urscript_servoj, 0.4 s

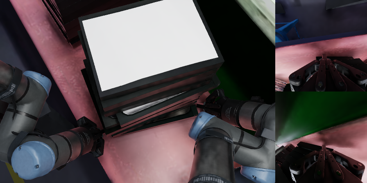R joints -61 -124 -106 -33 128 56, 514 -4 22, -23 58 -78, -49 -76 -42, 0. L joints -137 -90 -159 -5 115 -219, 192 93 26, 48 10 -87, 7 99 15, 0. Camera 219 -84 831, 17 28 -95, 85 -53 0
servoj([-1.0593, -2.1674, -1.8572, -0.5748, 2.2406, 0.9830]) # right
rq_move(255) # right
servoj([-2.3971, -1.5755, -2.7718, -0.0904, 2.0027, -3.8150]) # left
rq_move(255) # left

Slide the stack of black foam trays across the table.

servoj([-1.0571, -2.1639, -1.8640, -0.5702, 2.2404, 0.9856]) # right
servoj([-2.3831, -1.5931, -2.7614, -0.0782, 1.9987, -3.8004]) # left
